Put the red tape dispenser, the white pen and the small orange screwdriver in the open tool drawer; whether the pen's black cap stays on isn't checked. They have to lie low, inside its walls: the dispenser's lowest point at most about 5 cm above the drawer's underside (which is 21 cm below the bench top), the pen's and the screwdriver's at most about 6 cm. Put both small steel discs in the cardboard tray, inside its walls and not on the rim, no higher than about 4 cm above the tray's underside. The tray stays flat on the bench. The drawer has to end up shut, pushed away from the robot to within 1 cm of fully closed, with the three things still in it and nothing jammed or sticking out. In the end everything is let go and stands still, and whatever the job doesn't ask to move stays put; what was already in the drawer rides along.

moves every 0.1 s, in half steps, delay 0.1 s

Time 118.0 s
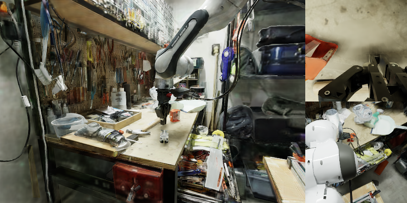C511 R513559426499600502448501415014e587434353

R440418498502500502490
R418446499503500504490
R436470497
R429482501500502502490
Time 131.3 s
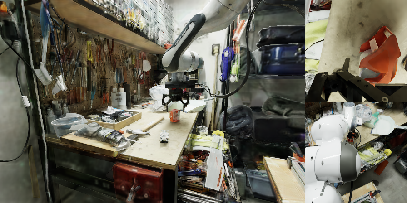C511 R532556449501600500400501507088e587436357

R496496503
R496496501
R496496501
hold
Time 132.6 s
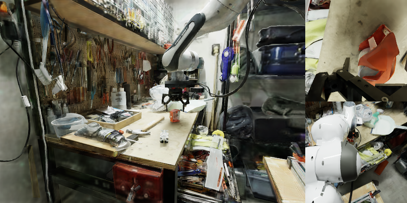C511 R531555449500600500400500507086e587436357

R500500500500500500460
R500500500500500500460
R500500500500500500460
R500500500500500500460
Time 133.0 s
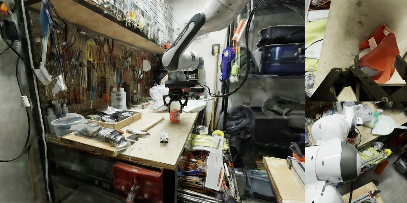C511 R531555449500600500400500507061e587436357

R500500500500500500460
R500500500500500500460
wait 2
R500466500
R500432500
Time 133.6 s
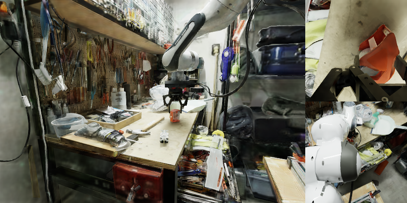C511 R531555449500600500400500507061e587436357

R506412478500502502490
R513402454502504502490
R525424423502508502490
R532452399504510499490
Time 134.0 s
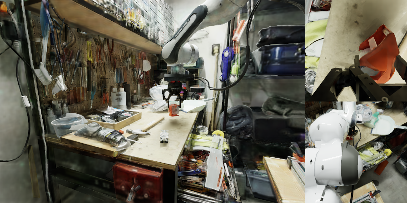C511 R530544447498600499400498508061e591433354

R539478382504510499490
R537492400504508499490
R535496405506508501490
R535494405507510503490
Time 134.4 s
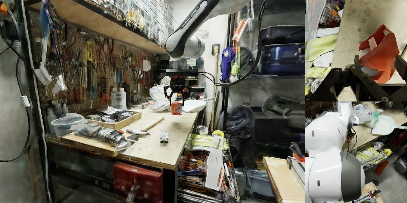C511 R532543433499600497401499511061e597427347

R536494397509510502490
R531492414509508502490
R528490408509508504490
R529490404509510504490
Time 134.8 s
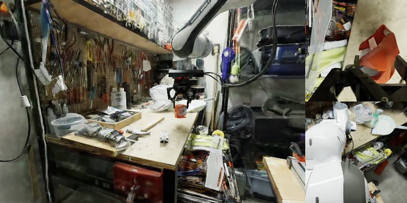C511 R535543422499600498401500515061e604423341

R529490394507510505490
R524490411507508505490
R526490409508508507490
R528492406509508506490
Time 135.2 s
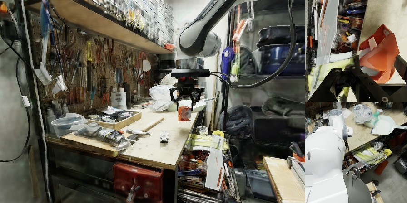C511 R537543410499600498402499519061e611420336

R529494396509510506490
R525492413508508507490
R524492411508508507490
R526492409508508509490
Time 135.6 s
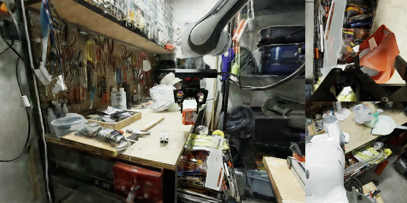C511 R540543399498600498403499523061e618418330

R526492399510510508490
R523492415509508506490
R523502414510508508490
R523512414510510508490
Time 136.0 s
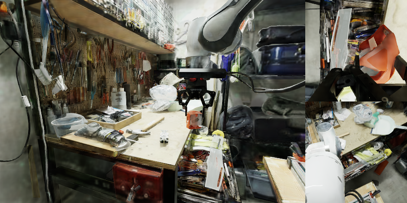C511 R542543387498600500404498527061e625418325

R525524405510510510490
R521518424508508509490
R515538446511506512490
R510556467514506518490
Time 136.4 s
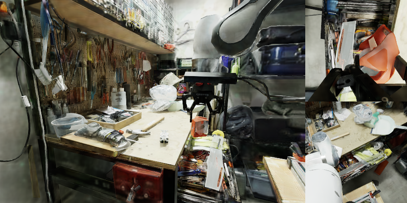C511 R544548377496600501405495530061e629417322

R507578474514508520490
R510566478511506514490
R507574482511506512490
R500580492511506514490
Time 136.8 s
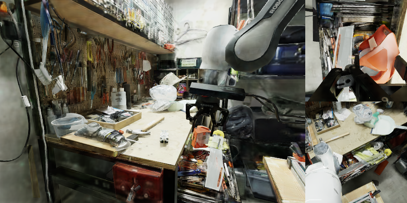C511 R545557374488599506406487533061e625418324

R497592496511506516490
R501578494508504511490
R499582494508502511490
R491584496509502514490
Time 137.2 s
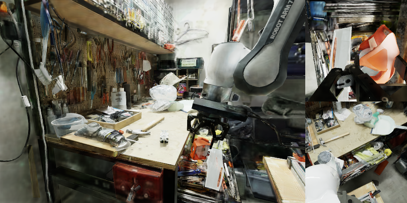C511 R544569375484598511408481534061e613419330

R487590495510502516490
R492578491507502513490e385542555
R496576493508500509490
R498564498507498505490
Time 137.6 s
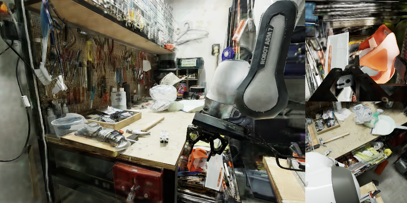C511 R543581374478597513410475535061e598424338

R493554504505498505490
R489540504505498505490
R488532502503500505490
R490524500
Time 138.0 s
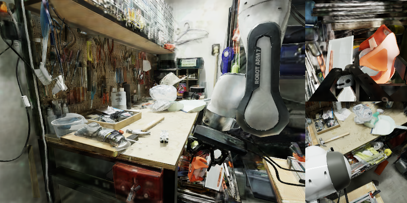C511 R543589375478596514410474535061e588430344

R491518498
R491516496
R491514496
R492512493
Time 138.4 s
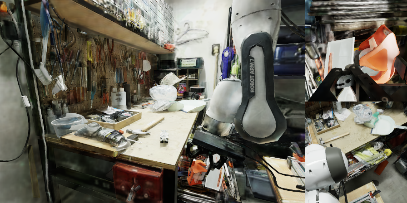C511 R543593375478596515410474534061e583433346

R492512493
R492506493
R492500493
R492496491
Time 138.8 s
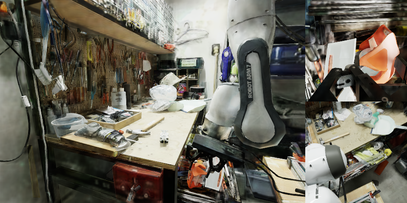C511 R543595375478596515410474534061e581435348

R492492491
R494492491
R498494490
R500494492
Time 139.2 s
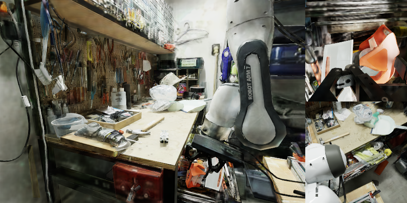C511 R541595375476596516411472535061e580436348

R505496493
R505496495
R505496497
R502496500
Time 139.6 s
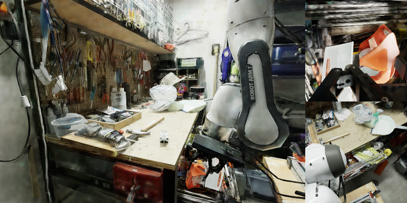C511 R542595374475596515411472535061e580436348

R500496500
R500496502
R500496502
R500496502
R500496502
R500496502
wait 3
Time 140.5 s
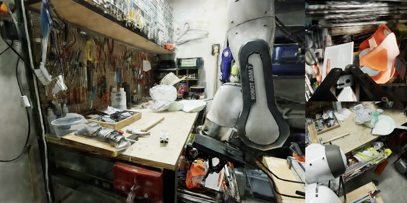C511 R542594374475596515411471534061e580436348

R502500500500498498514
R502500500500498498510
R502500500500500498510
hold
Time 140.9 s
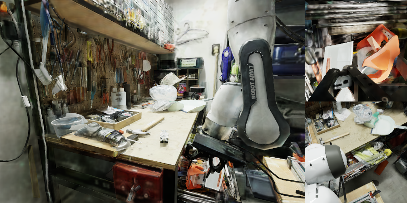C511 R542594375475596515411471534071e581435348

R502504498
R502504498
hold
hold
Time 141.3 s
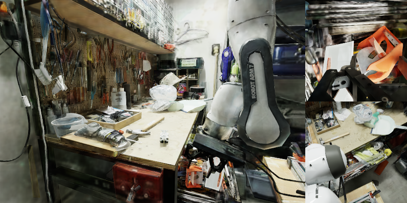C511 R542594374475596515410472534071e581435348

hold
hold
hold
R512458500
R526414499500500498500
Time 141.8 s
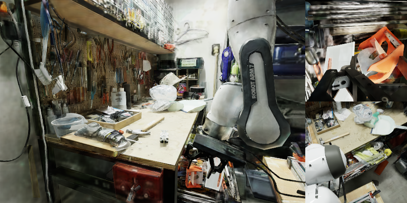C511 R542594374476596515410472534071e584433346

R547412509503486493500
R563420520506472489500
R580448532509460486500
R586474539509454484500
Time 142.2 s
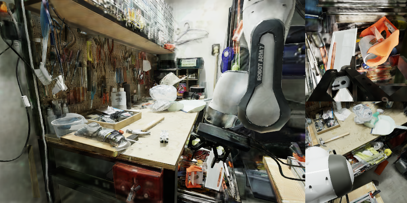C511 R549584378480597515406477526071e594426342

R587492545508450482500
R586500550508448480500
R585502556506446480500
R584502558507446482500
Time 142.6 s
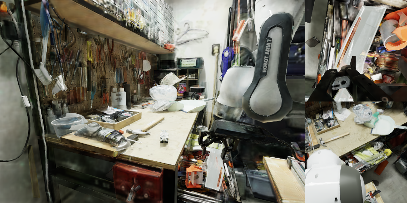C511 R562583384487598514401486503071e602423342

R584500562505446483500
R583500566505446483500
R582500569503446483500
R580500571501446485500
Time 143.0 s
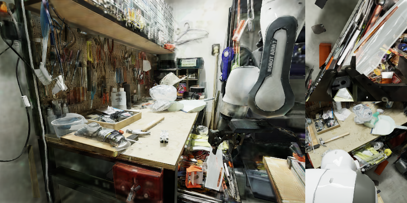C511 R575584391492599512403495478071e608423345

R578500570499444486500
R578502570497442486500
R580502571497442486500
R580502571496444489500
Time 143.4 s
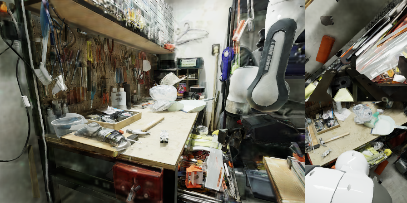C511 R587584400498600509412502453071e614423348

R573504568494444491460
R569508565492444493460
R557526560493444495460
R546546554493446497460
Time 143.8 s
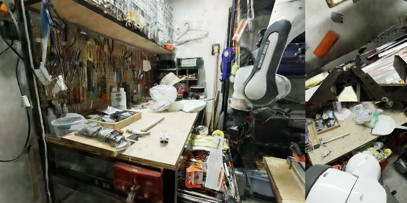C511 R601583409502600506427506432049e618423351

R523578540494448499460
R508600529496452501461
R496610521497458505470
R485590517499470506480
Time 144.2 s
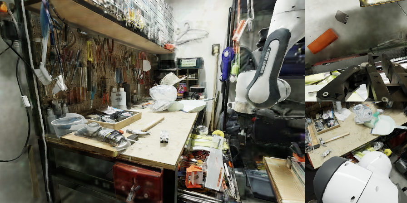C511 R606591412504600504444506417010e620428359

R483582516501474506490
R483572518503476505500
R485566517503476505500
R487560515503478505500
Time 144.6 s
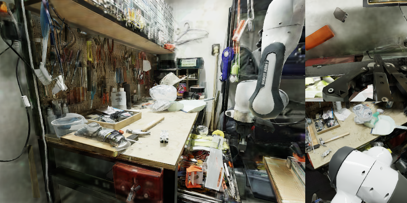C511 R606599412504600504453505412000e617434369

R488556513501482506500
R490550512501484506500
R490546510503484505500
R490544510503484505500
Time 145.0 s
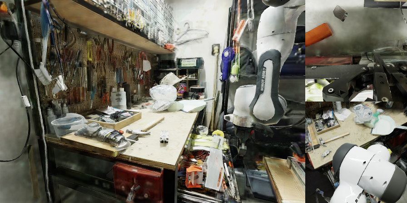C511 R606604412504600504457505410000e614438373

R488542509503486505500
R487540507501486506500
R489534508502488508500
R489528508502490508500
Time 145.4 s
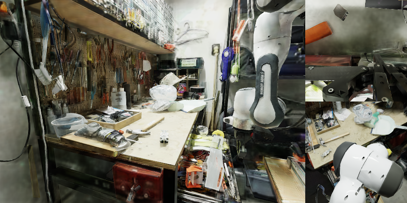C511 R606607412504600504461505408000e612440376

R491524508504492507500
R491522508504492507500
R491522506501492506500
R491522504501492506500
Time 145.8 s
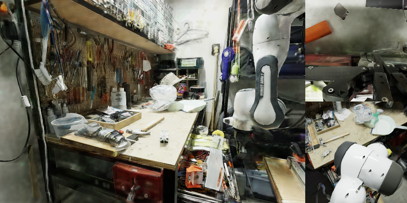C511 R605607413503600505462506408000e612442377

R491520504501494506500
R495514503
R498508502
hold
